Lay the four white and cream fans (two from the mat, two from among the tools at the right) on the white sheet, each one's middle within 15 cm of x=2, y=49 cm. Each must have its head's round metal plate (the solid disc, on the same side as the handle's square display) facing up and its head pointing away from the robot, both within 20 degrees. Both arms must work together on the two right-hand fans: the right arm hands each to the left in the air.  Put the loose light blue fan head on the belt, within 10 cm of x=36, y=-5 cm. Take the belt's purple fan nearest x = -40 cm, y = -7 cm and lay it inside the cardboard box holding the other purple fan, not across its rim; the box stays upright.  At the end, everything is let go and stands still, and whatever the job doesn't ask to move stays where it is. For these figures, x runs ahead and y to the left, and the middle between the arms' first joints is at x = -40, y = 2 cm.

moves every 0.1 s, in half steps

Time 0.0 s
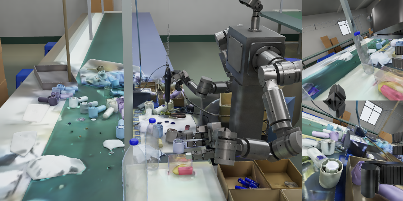C521 R528681803406535495494469405124e621680788 L538676589406534494494501600129e616664556

R491498489506494496500 L497502514504498494500
R481498477508486494500 L496504532507496486495
R462496460519472489500 L491506564513488475500e502504506
R447494445531462482500e499504526 L485506589520482465500e499510518
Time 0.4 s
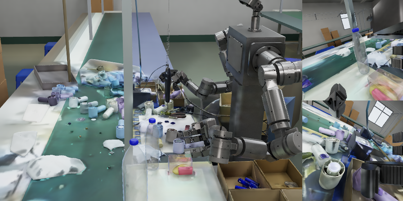C521 R523681798411543487506481402124e621681792 L537678598413549490486495599124e615666559

R435492438535458480500e494504534 L485508603522478461500
R431492436535454480500 L482508609522476459500
R427492440535454478492 L484510613522474461482
R425496444535454478492 L484510613520470461482
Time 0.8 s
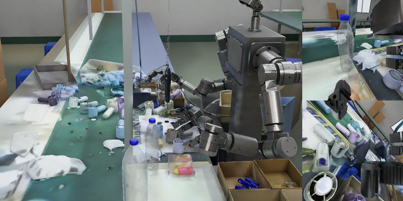C521 R507680785427564475537506407113e616681803 L533680621435575485464487592102e614672572

R421498450535454478489 L486512613520466461492
R420500456535454476486 L488514616520464463487
R422504462533456476492 L486510615522458469489
R420506464531456476488 L490512616522456471487
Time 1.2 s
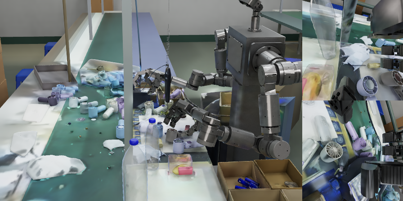C521 R490681777450583476567519429082e603676818 L530683645462591483435487575075e618678593

R424508468529456476491 L496508616525458473496
R428510468529456478488 L498510616527456475495
R434512466531454480491 L498510614531456480500
R438518465531450480489 L500510612535458482500
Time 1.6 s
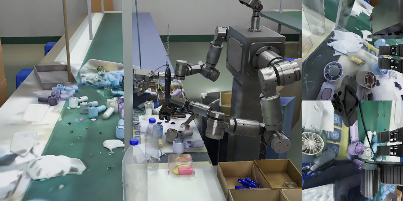C521 R474683772472595485590520461056e583663832 L529685669482598493413487547067e632676620

R446518467531450484500 L501522590531466486500
R454520460531450486500 L502538568525474489500
R460526460531450488500 L502532538514488495500
R466530458531450488500 L503532510506498496500
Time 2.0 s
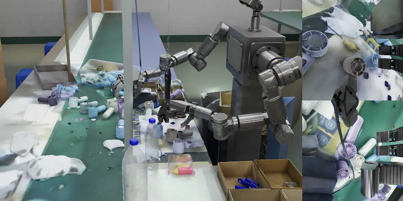C521 R464690765486599503599514501055e566645836 L529693682488599505406487532067e642670634

R476540467524460491500 L500514502
R481546475518472495500
R495540480508484496500 L502498504
R503528488500494498500 L502498504
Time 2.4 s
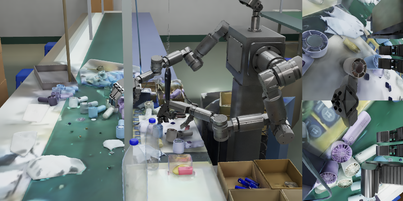C521 R460698762488598512598510520055e560643830 L529694681488599505406487531067e642671634

R505516490 L502498504
R507504490
R505500490
R505500490
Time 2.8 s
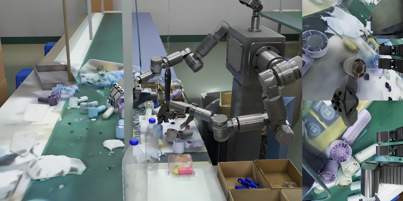C521 R460699762487598513597510520055e561644829 L529694681488599505406487531067e642671633

R505500490
R505500488
R502500494
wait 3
R502514494496496502500 L500512504498498500500
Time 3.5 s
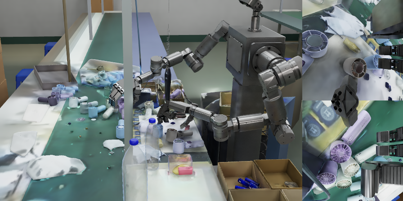C521 R460699761487599511597510521055e562646828 L529694681487599505406487531067e642671634

R504526492494492506500 L497524510494496502500
R504542496496496504500 L498534506
R506556500 L496538500
R504548502 L496536498
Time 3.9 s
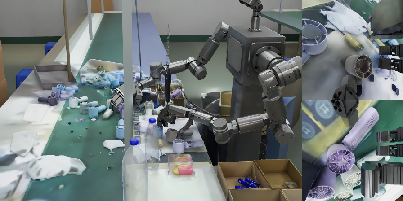C521 R461709761485598509596513523055e568657819 L528702683487599503406487530067e642670634

R504542500 L498532498
R502530500 L498520498
R500520498 L498512498
R500510498 L498506500
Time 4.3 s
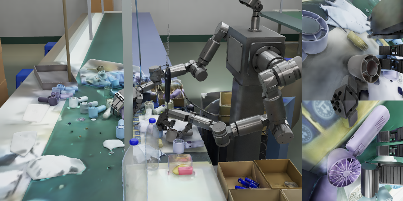C521 R462714762485599509597512523055e569659813 L528706682487599503405487530067e641670634

R500500500500500500500 L500500500
R500500500500500500500 L500500500
hold
hold
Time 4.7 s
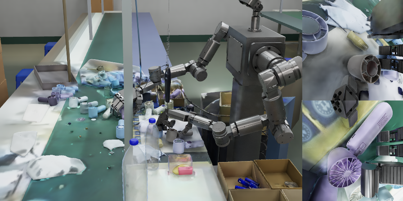C521 R462714762485598509597512523055e569659812 L528706682487599503405487530067e640670634

hold
hold
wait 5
R500500500500500500460 L500502500500500500460
R500500498498500500460 L500502500502500500460
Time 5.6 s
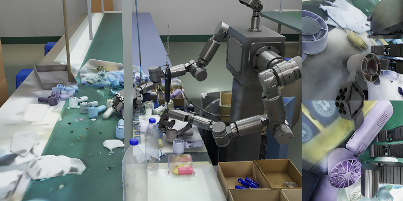C521 R462715762485598509596513523028e569659812 L527706682487599503405487530034e640670634

R500500500498500500483 L500500500502500500476
R500500498500500500482 L500500500500500500476
R500500498500500500482 L500500500500500500476
R500498500498500500481
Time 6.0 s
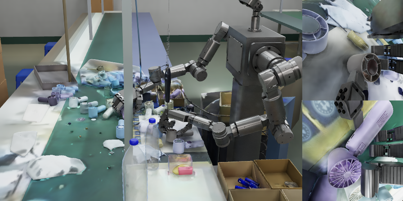C521 R461715762485598510596513523029e569659812 L528706682487599503405487529035e640670634

R502484498
R504470498
R506460498 L500482500
R506454502 L500464500
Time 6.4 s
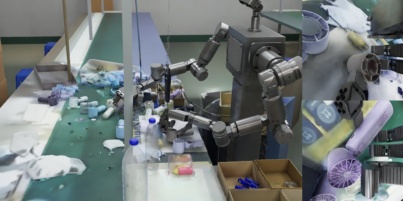C521 R463708761486599508597512523029e569657820 L528704682488599504405488529035e641671634

R506456500 L500442492
R504460502 L503422484
R502470502 L506418454500504502490
R502482502 L508418426500506502490
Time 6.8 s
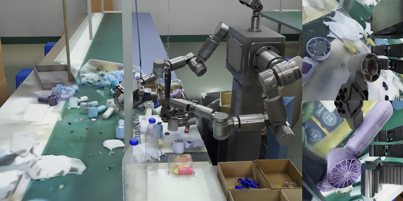C521 R464701760485599508596512523029e567652828 L529687676489599506406487531035e640672629

R500490502 L511442400500512502490
R498496502 L514470383500520504490
L517486377500524502490
L515502375500524502490
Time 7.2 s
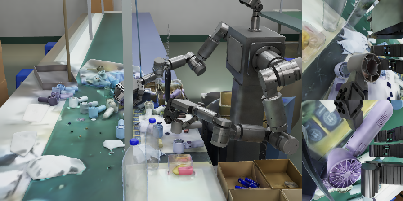C521 R464700761485599508597512523029e566650829 L532681651488599509412485544035e632679609

L515504375500524502490
L515506373500524500490
L513506372500524500490
L513510374500522500490
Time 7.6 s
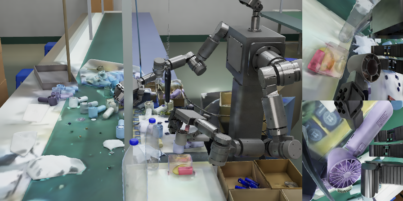C521 R464700761485599508596512523029e566650829 L536683624490599511421485560035e623678585

L511510374500520498490
L509508376500518496490
L507506376498514496490
L504508380498510496490
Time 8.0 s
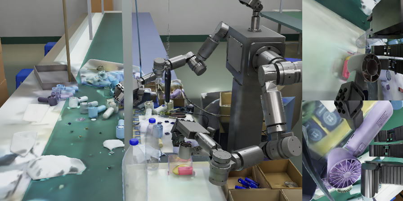C521 R464700761485599508596512523029e566650829 L537685597493599512428487569035e614670566

L503518400496508496490
L502526422498506496490
L500528458
L501528488
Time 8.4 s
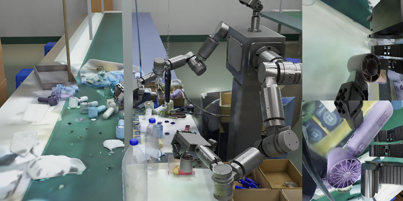C521 R464700761485599508596512523029e566650829 L537689583495599511430489571035e608663558

L500516498
hold
hold
hold
R504484502 L504512500
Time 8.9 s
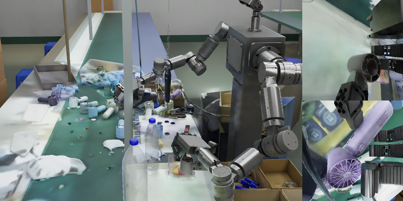C521 R464699761485599508596512523029e567650831 L537692583495599511431489571035e607662558

R508468504500500502490 L506524498500502500490
R529442514497500512490 L504536498
R549422525493500522490 L502548500
R562418539491502524490 L502544500
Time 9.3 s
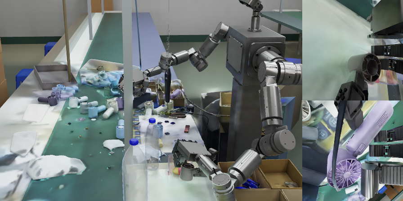C521 R471684764474596504594525522029e573647842 L538700582495599511431489572035e606662559

R569426552491504522490 L502538500
R573438566489504517490 L500526500
R578448572487506515490 L500516500
R574468584489510509490 L500510500
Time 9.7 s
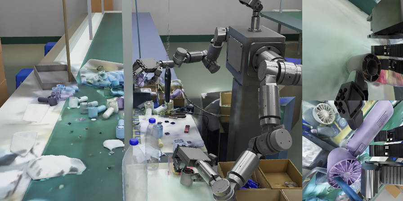C521 R486669778461592497591539515029e596654851 L538705582495599511431489572035e603661559

R569482590490512505490 L500508500e498490492
R565492592488514501490 L500504500500500500540e501490490
R565504600486518497490 L500500500500500500540
R563512603486522497490 L500500500500500500540
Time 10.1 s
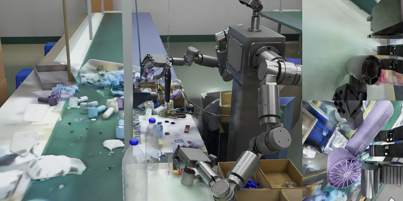C521 R500668800459591494591541501029e623665842 L538706583495599512432488572062e603660558

R563518603484524495490 L500500500500500500512
R560522609484528495490 L500500500500500500505
R558524609482532495490
R554526609480536495490 L500476502
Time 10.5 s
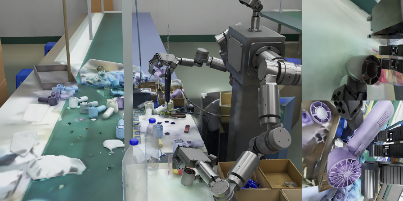C521 R513672823460591492590537475029e640670827 L538705583496599512432489572069e604660558

R552532607480538495490 L500452502
R550536607480540495490 L501442520500502498500
R548540607478542495490 L500432540e538508492
R539544588482536497490 L498450572500500498505e544520506
